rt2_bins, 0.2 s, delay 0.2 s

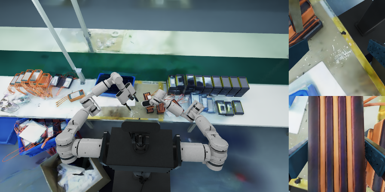R 499 -39 105, 48 13 -87, 28 -96 1, 67. L 440 93 155, -28 -41 -87, -84 55 1, 94. Camera -181 -25 1349, 51 2 -86, 4 -100 0

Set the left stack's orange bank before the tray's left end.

0 106 154 130 127 128 178 183 128 128 128 128 128 128 0
